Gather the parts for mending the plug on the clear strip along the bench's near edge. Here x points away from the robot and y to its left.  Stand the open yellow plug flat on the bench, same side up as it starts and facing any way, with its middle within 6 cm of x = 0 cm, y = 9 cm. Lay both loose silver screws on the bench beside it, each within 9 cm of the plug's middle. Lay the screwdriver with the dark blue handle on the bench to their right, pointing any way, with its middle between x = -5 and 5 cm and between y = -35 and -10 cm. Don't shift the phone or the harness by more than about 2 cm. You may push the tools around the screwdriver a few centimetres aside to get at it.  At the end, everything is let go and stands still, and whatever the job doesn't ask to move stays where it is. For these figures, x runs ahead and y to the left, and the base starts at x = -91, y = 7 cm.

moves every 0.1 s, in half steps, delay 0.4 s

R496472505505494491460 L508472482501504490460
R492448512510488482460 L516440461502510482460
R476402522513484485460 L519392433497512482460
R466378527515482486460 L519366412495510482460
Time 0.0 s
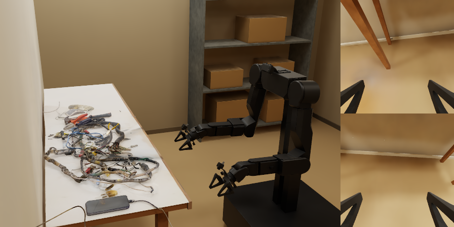C520 R514742777415550484474487596099e624721817 L556744649421552468471515595099e671721674

R467376525515482486468 L516364415495512482472
R471386526516482484483 L518372422496514480488
R473390527516482482500 L523378421496512478500
R472392529516482482500 L523378421496510478500
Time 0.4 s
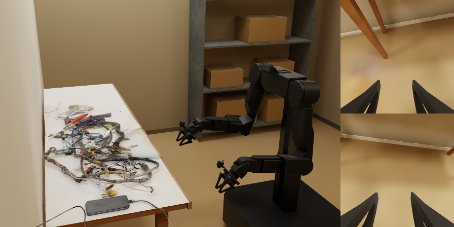C520 R514733778429568479460487591035e617718822 L561735643432570479484513598034e670717664

R473394527516482482500 L522382423496512478500
R475400528517484480500e393360603 L522386423499512477500e500364366
R475408526518484476500e388294645 L526394416500510475500e525304338
R478418558536482478500 L542406404487512462500
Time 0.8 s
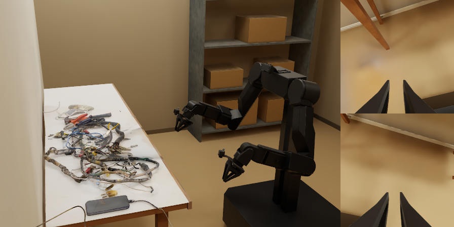C520 R512710782448582477443487581017e596703832 L567712631447584491501512599021e666700641

R474416550530484478500 L538408413492510464500
R481422528523482474500e439290533 L529412427497510468500
R480422536525484474500e453290510 L534414418496508467500
R473414554527490475500 L539408408496506467500
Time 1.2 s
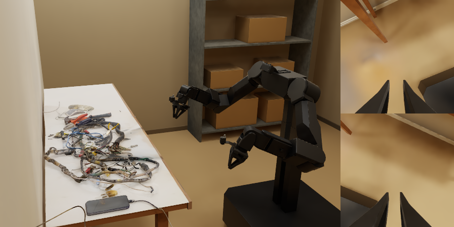C520 R509693785464591478432491572017e580677845 L571693620460592498513508599021e665675622

R471424554524494478500 L536418417497504470500
R473438546520494483500 L536424423499504470500e471324520
R484472533512500489500 L530446436498500480500e481378519
R486494517509504499500 L522466450495494488500e491430514
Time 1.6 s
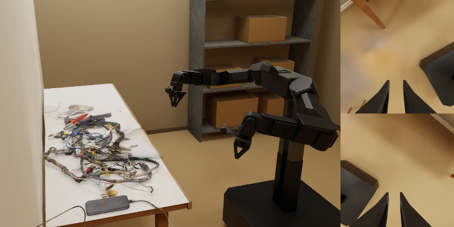C520 R508674786489598485418499557017e569636850 L575674610481598504527502596021e663634611

R495506503 L508486473495494494500
R497508501 L499502496
R497506501
R497506501
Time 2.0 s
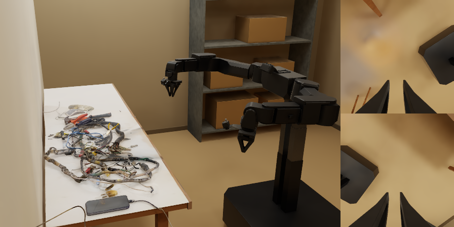C520 R505667791494599491417501556017e567618847 L580665601491599504528499596021e661617612

R497504501
hold
hold
hold
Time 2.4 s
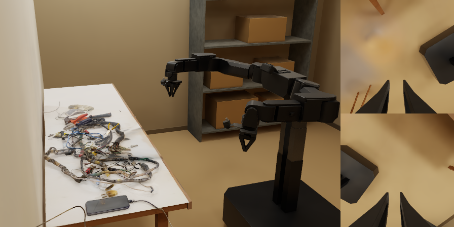C520 R505668791495600492417500556017e567618847 L580665601491600504528499596021e660614613

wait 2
B505500500
B510500500
B515500500
B519500500
B520500500
B521500500
B520500500
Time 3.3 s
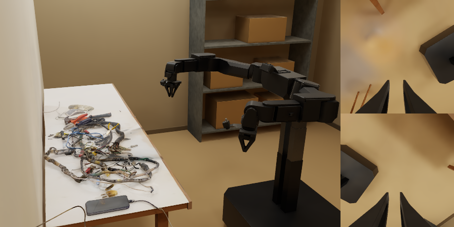C520 R503668790495600492417500556017e565618846 L578666600492600503528499596021e658614612

B520500500
B520500500
B520500500
B521500500
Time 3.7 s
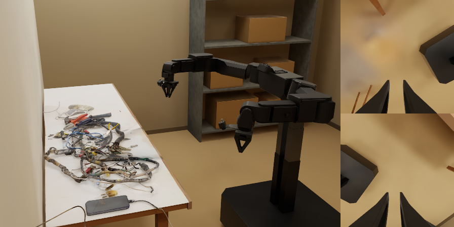C520 R499668789495600492417500556017e561618844 L574666599492600503528499596021e654614611

B521500500
B521500500
B521500500
B521500500
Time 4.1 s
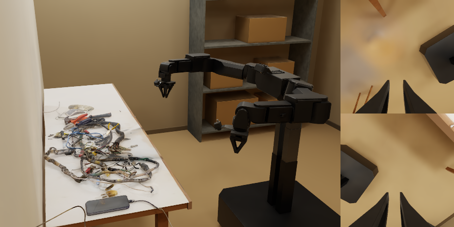C520 R495668788495600492417500556017e557618843 L569666598492600503528499596021e650614610

B520501500
B520501500
B520501500
B520501500
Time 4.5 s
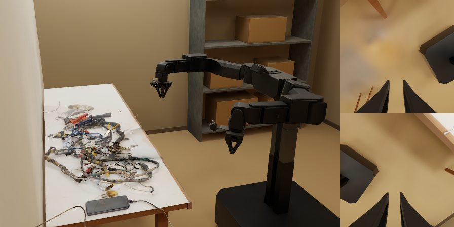C520 R490668786495600492417500556017e552618841 L564666596492600503528499596021e645614608

B521501500
B521501500
B521501500
B521501500
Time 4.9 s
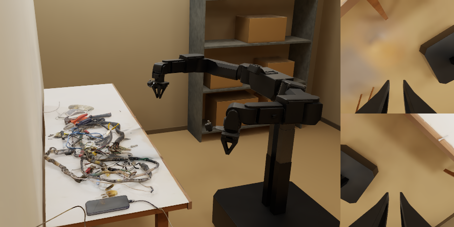C520 R485668785495600492417500556017e547618840 L560666595492600503528499596021e640614607

B520501500
B520501500
B520501500
B520501500
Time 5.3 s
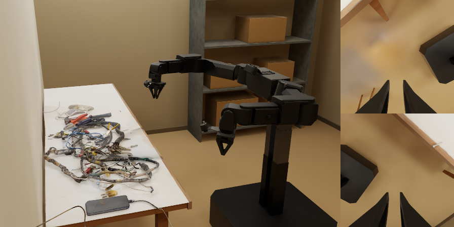C520 R480668783495600492417500556017e542618838 L554666593492600503528499596021e635614605

B521501500
B521501500
B521501500
B521501500
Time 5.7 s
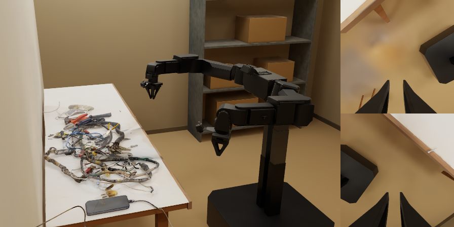C520 R475668781495600492417500556017e537618837 L550666592492600503528499596021e630614603

B520501500
B520501500
B520501500
B520501500
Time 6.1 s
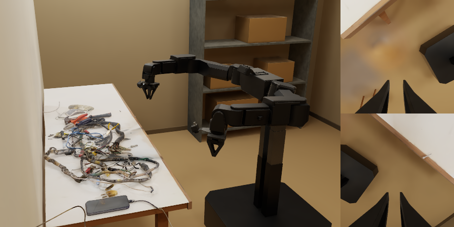C520 R471668780495600492417500556017e533618836 L545666590492600503528499596021e626614602

B520501500
B521501500
B521501500
B521501500
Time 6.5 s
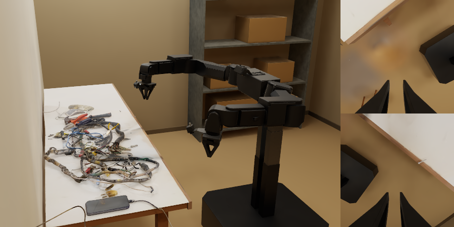C520 R466668779495600492417500556017e528618834 L541666589492600503528499596021e621614601

B521501500
B520501500
B520501500
B520501500
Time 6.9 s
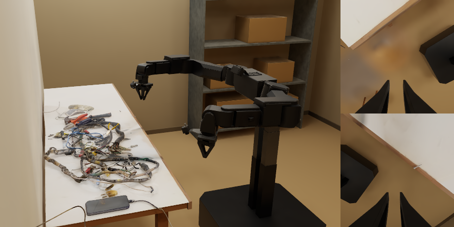C520 R461668777495600492417500556017e524618833 L536666587492600503528499596021e617614599

B520502500
B521502500
B521502500
B521501500
